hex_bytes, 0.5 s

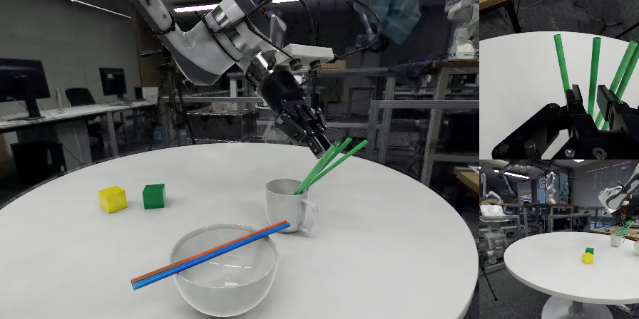R 153 131 502, 48 72 -51, -73 0 -69, 24. Camera 317, -1 28 96, 100 2 0

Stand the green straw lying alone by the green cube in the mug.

95E805539800800800B97
